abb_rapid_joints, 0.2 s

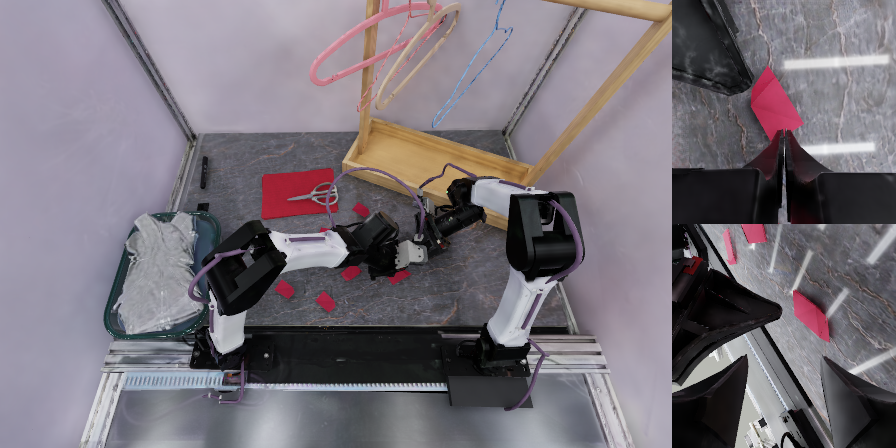R joints 4 115 71 -63 -52 -26, 252 -158 71, -24 78 -58, 26 -53 -81, 57. L joints -55 112 67 -8 24 27, 213 -97 43, -2 -69 -72, -100 1 2, 0. Camera -99 27 857, 49 4 -87, 3 -100 -3
T_ROB_R: MoveAbsJ [4.1,114.8,70.8,-62.8,-51.8,-25.5], vmax, fine, tool0;
T_ROB_R: g_MoveTo 57.3;
T_ROB_L: MoveAbsJ [-55.0,111.6,67.0,-8.0,24.2,26.9], vmax, fine, tool0;
T_ROB_L: g_MoveTo 0.0;

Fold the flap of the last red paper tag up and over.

T_ROB_R: MoveAbsJ [4.7,117.2,68.5,-60.5,-52.0,-25.4], vmax, fine, tool0;
T_ROB_R: g_MoveTo 57.8;
T_ROB_L: MoveAbsJ [-54.9,111.0,65.8,-6.0,24.5,26.7], vmax, fine, tool0;
